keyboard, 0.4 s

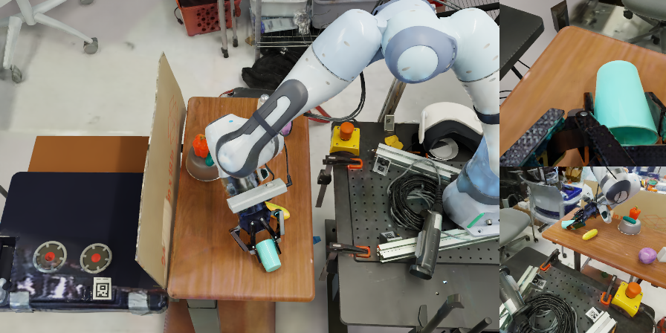R 45 1227 506, 34 61 -71, -91 1 -43, 48. Camera 1250, 0 85 52, 100 0 0

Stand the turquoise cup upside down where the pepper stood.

> s1 x40
